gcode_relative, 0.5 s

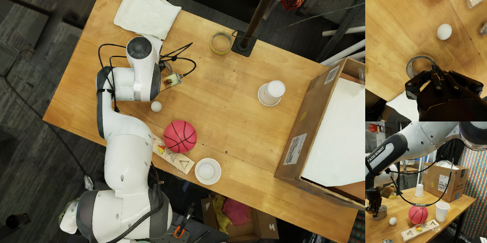R 631 231 39, 1 0 -100, -74 67 0, 8. Camera 368 -11 1361, 12 5 -99, 39 -92 0

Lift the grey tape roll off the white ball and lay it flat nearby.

G91 G1 X-0.2 Y-0.2 Z0.5 A0.0 B0.0 C0.0 S26.4
